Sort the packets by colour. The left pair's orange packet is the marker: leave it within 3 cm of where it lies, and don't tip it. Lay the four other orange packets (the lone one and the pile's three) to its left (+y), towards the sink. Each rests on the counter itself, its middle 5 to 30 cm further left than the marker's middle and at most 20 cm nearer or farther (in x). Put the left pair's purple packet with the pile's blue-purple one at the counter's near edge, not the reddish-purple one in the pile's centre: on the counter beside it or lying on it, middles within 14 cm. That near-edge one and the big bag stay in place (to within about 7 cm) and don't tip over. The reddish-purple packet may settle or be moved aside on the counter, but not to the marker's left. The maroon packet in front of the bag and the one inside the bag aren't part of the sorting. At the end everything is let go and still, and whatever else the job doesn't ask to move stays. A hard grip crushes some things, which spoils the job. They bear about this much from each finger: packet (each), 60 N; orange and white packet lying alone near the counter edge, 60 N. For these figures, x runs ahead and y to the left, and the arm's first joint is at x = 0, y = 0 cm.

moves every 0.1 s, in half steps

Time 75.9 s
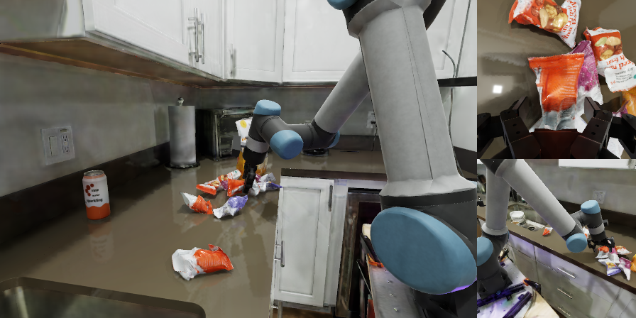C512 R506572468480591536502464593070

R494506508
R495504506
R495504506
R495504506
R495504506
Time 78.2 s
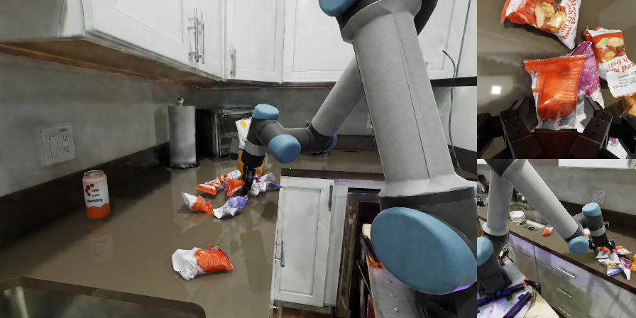C512 R505575470479591537502463593070

R500500500500498500460
hold
R500498500500500500460
R500498500500500500460
R501488498500500500465
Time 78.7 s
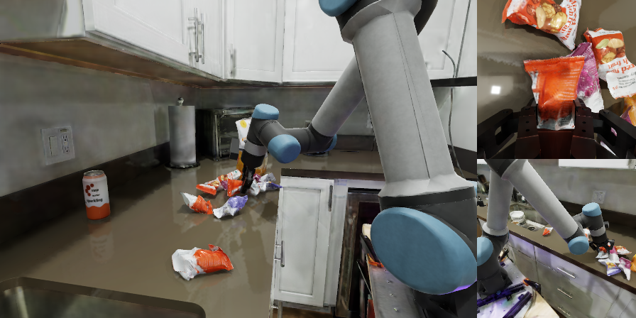C512 R505575470479591537502463593036

R501480498500500500464
R501470498500500500464
R500462500
R500458500
R499456502
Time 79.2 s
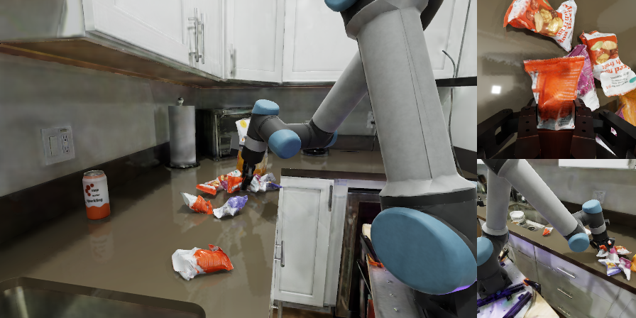C512 R505571470479591536502463593035

R500456500
R500456500
R500454500
R500454500
R499454502
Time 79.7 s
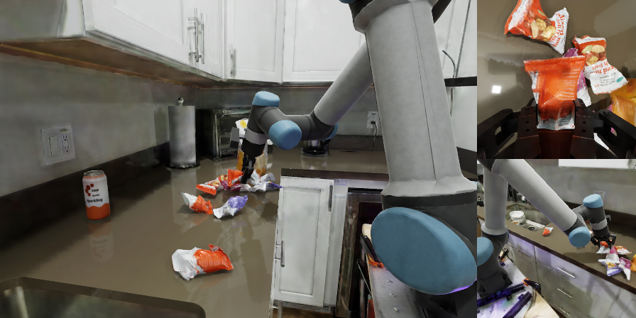C512 R505566470479591536502463593035

R499454502
R499454502
R500454500
R500454500
R500454500
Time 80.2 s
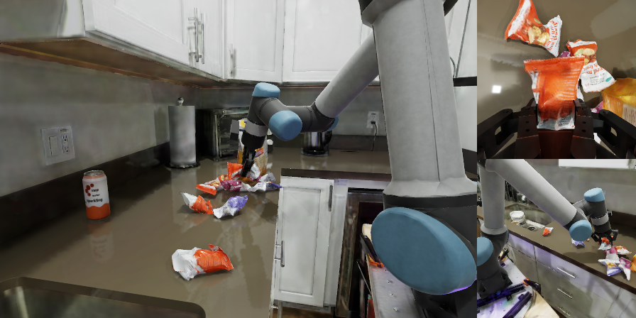C512 R505559470479591536502463593035

R500464500
R500474500
R500484500
R500490500
R500492500
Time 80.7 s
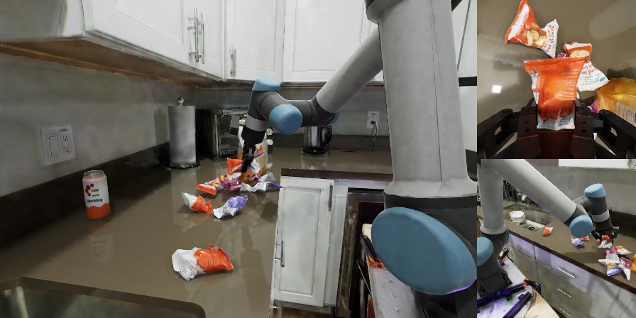C512 R505555470479591536502463593035

hold
hold
hold
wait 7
R481504485500492500490
R431504440498470499490
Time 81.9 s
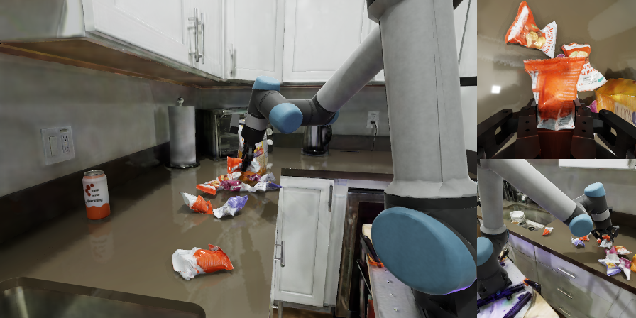C512 R504554470479591537502463593035

R362502369497438497490
R296502283497402497490
R322500304497414497490
R294494238499392497490
R351492297498418499490
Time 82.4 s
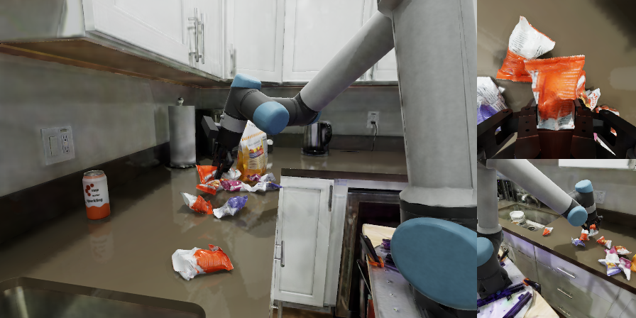C512 R479555444467591524463464586035

R334488233500396500490
R378490292500420500490
R368486231499402502490
R406488292501426503490
R406486250500414504490
